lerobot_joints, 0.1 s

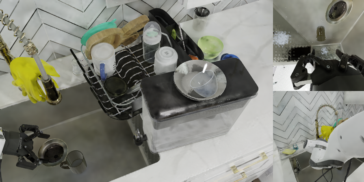R joints 85 47 -31 -89 -25 111 125, 447 455 -53, 45 -59 -67, 79 61 0, 87. Camera 259 7 832, 51 27 -82, 46 -89 -1
{"j1.pos": 84.6, "j2.pos": 47.5, "j3.pos": -30.5, "j4.pos": -89.3, "j5.pos": -24.7, "j6.pos": 110.8, "j7.pos": 124.6, "grip.pos": 100}

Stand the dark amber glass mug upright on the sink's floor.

{"j1.pos": 85.7, "j2.pos": 45.7, "j3.pos": -31.5, "j4.pos": -91.4, "j5.pos": -25.1, "j6.pos": 111.5, "j7.pos": 124.1, "grip.pos": 100}
